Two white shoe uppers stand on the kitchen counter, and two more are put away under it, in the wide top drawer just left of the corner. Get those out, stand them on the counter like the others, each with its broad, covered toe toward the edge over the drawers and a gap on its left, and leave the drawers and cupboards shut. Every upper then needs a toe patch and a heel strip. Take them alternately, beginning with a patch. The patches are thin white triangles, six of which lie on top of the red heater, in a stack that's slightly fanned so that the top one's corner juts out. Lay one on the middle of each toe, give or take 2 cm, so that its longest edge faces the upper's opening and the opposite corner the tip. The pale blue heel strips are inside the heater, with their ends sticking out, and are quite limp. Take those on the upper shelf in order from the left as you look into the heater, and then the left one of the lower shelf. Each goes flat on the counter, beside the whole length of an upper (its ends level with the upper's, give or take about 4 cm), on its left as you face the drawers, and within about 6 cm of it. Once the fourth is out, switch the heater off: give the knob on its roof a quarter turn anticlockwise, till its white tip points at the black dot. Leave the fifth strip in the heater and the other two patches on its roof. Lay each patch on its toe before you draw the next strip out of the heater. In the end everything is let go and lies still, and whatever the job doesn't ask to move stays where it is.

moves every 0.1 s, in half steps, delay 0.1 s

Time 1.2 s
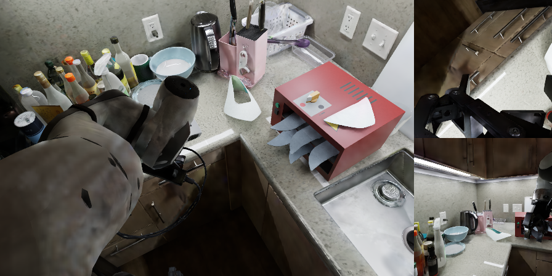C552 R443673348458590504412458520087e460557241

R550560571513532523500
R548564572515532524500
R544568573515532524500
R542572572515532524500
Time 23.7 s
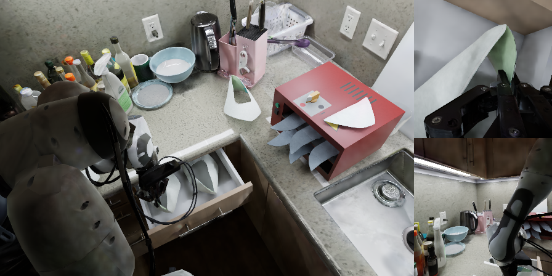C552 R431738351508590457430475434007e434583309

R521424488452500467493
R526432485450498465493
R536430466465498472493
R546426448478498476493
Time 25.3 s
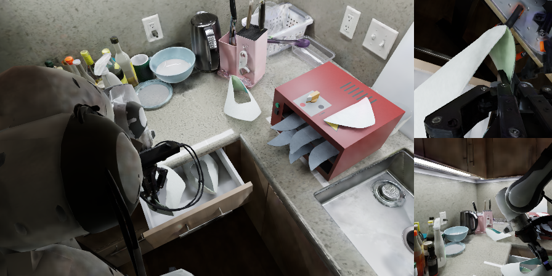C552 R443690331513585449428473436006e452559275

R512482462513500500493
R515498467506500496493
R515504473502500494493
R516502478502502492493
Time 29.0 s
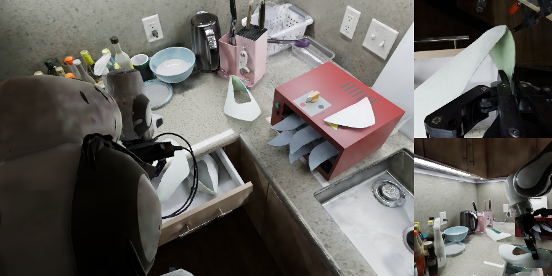C552 R438684342496594465406484469006e458557265

R476506566502560501493
R478508568502560501493
R476508568502560501493
R476508568502560501493
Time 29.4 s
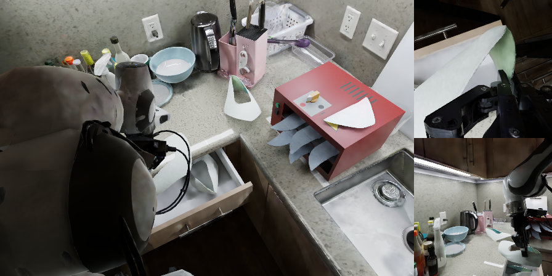C552 R434684351486594470401485496006e456558270

R478508568502560501493
R478508568504560501493
R478508568504558501493
R478508567503558503493
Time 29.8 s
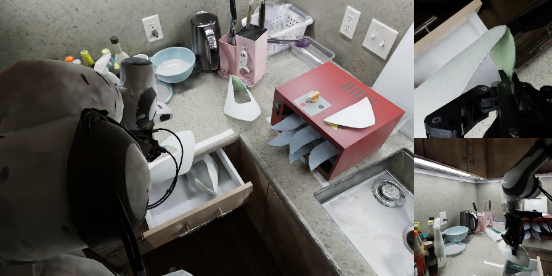C552 R429685360479595477404485524006e454559275

R478508567501560503493
R478508568501560503493
R478508568502560501493
R476508568502560501493
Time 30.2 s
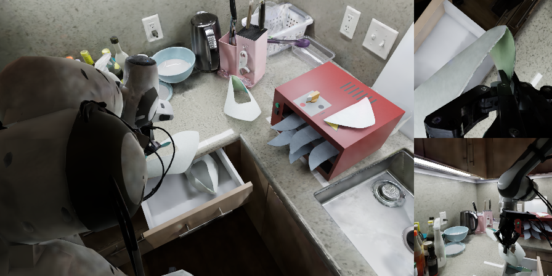C552 R426686370473595485414484549006e452560278

R472508567502558501493
R469508568501558503493
R469508570501560503493
R470510572501560503493
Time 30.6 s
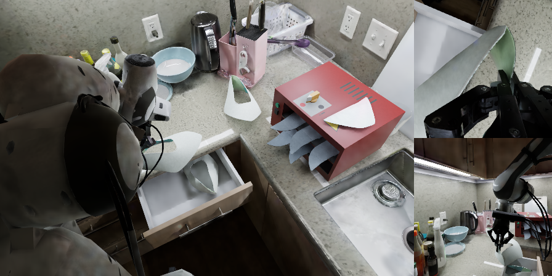C552 R423687379471596495431483571006e449562282

R472510573499560502493
R472512573499560502493
R472512573499560502493
R471512575499560502493
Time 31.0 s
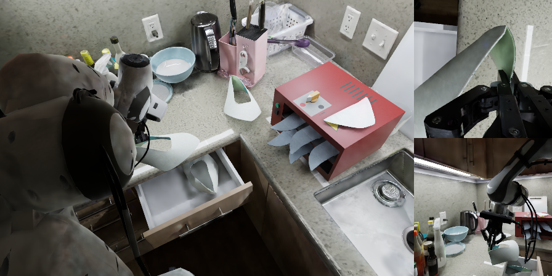C552 R419689389471596504454483587006e446564287

R473512575499560502493
R473512575499560504493
R475512576501560504493
R479514577501560503493
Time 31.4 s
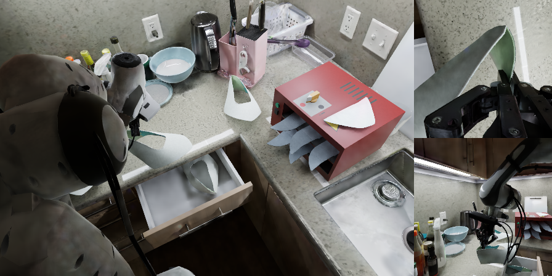C552 R414690399473596512480483597006e442567291

R479514577501560503493
R479512577499560502493
R482512576499560502493
R485514573499560502493
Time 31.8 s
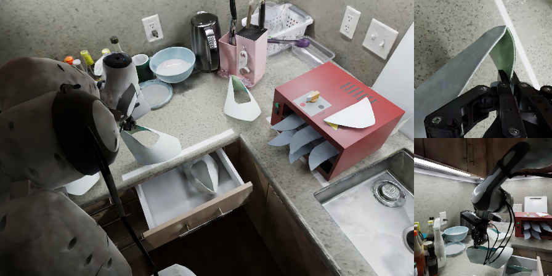C552 R410692409477596519508483598006e437571296

R488516568502560501493
R492516563502560501493
R492524563501558498493
R494530565501558498493
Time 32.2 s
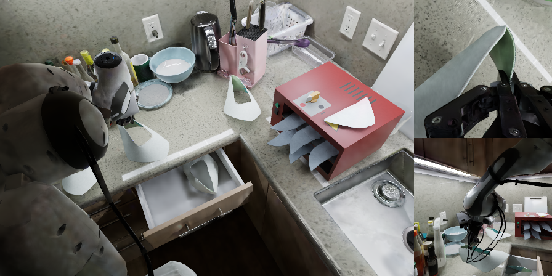C552 R406694418483595524536483592006e430577300

R499544554501556498493e457552534
R503552543503552499493e460550531
R509550530503544499493
R512544521503532499493
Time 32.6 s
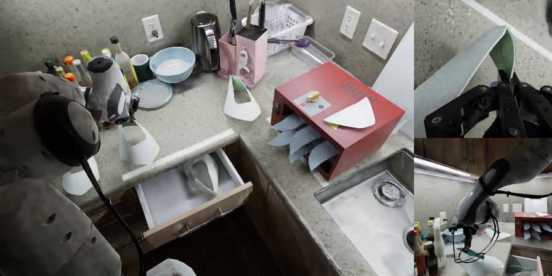C552 R404700424490596527558483580006e424583304

R513532517503520499493
R514524515502514501493
R515518513502512501493
R513516513501510503493
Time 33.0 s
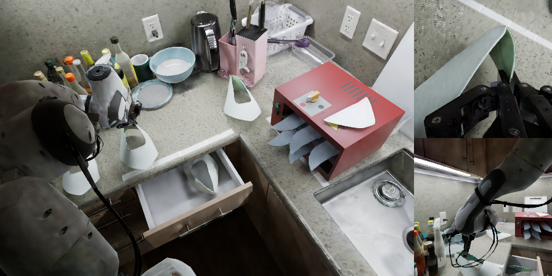C552 R404706425493596528564482574006e421587306

R511514510501510503493
R510516509501510503493
R509514511501510503493
R507510511503508503493
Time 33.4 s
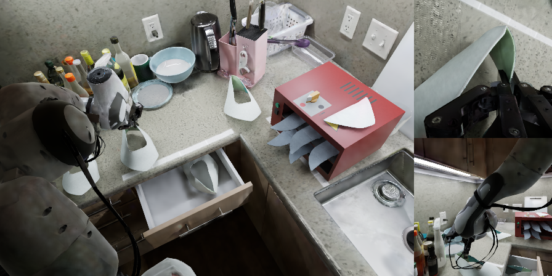C552 R405708425494596528566482573006e420588307

R508506509503508503493
R508504509503506503493
R508504509503506503493
R508502509503506505493
R508502509501506504493
